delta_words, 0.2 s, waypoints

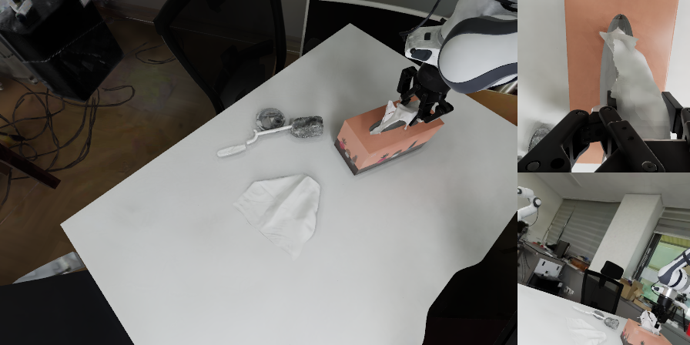R 368 551 435, 0 100 0, 41 0 -91, 47. Camera 722, 0 89 45, 100 0 0

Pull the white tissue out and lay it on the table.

R right 1 up 2 near 4 tipaway 0 close 40
